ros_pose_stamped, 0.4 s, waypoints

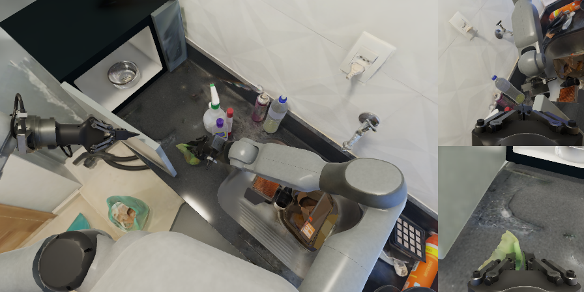R 412 224 36, 7 76 -65, 99 0 11, 14. L 288 269 362, 51 -73 -45, -77 -14 -63, 0. Camera 123 -26 935, 34 14 -93, 37 -93 0
right_pose: {position: {x: 0.4120, y: 0.2238, z: 0.0360}, orientation: {x: -0.624, y: -0.658, z: -0.331, w: 0.260}}
right_gripper: {position: 0.0140}
left_pose: {position: {x: 0.2877, y: 0.2692, z: 0.3618}, orientation: {x: 0.550, y: -0.652, z: 0.520, w: 0.048}}
left_gripper: {position: 0.0000}

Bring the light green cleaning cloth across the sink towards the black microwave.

right_pose: {position: {x: 0.4084, y: 0.2221, z: 0.0319}, orientation: {x: -0.622, y: -0.661, z: -0.328, w: 0.261}}
right_gripper: {position: 0.0418}
left_pose: {position: {x: 0.2877, y: 0.2692, z: 0.3618}, orientation: {x: 0.549, y: -0.653, z: 0.519, w: 0.048}}
